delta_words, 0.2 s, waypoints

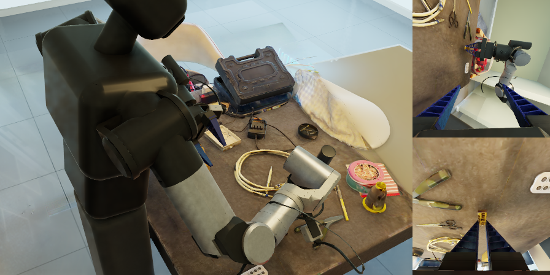R 201 979 807, -11 98 18, -85 0 -52, 16. L 28 801 913, 61 40 -68, 33 -91 -23, 102. Camera 1019, 0 63 77, 100 0 0

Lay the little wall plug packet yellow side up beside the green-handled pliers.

R down 4 near 1 tipaway 0 close 16 L right 0 tipaway 0 open 1
